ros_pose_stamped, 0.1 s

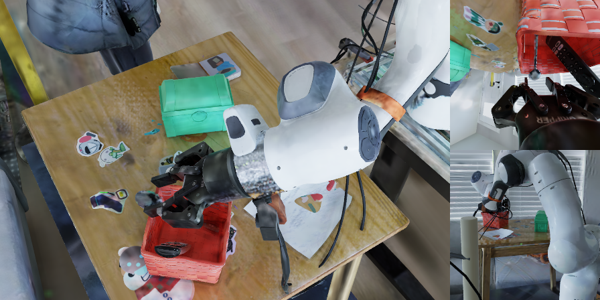R 820 72 110, 65 -52 -56, 62 78 0, 51. Camera 968 502 783, -33 -53 -78, -85 53 1
pose: {position: {x: 0.8197, y: 0.0717, z: 0.1104}, orientation: {x: 0.292, y: 0.833, z: -0.155, w: 0.444}}
gripper: {position: 0.0508}

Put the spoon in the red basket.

pose: {position: {x: 0.7906, y: 0.0851, z: 0.1470}, orientation: {x: 0.297, y: 0.846, z: -0.146, w: 0.418}}
gripper: {position: 0.0714}
